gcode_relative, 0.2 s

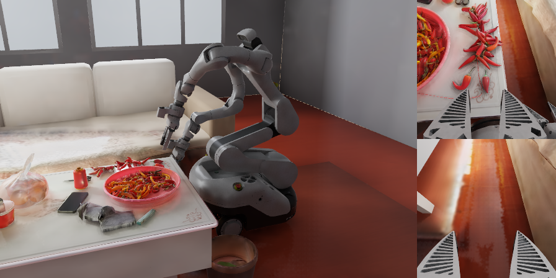R 436 -228 -184, 51 0 -86, 2 -100 2, 119. L 516 37 105, 37 -2 -93, -8 -100 -1, 70. Base. Camera 940 1911 836, -33 -88 -34, -94 35 0

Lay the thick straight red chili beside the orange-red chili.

T2 G91 G1 X-3.1 Y0.4 Z11.3 A0.0 B-0.3 C0.1 S72.1
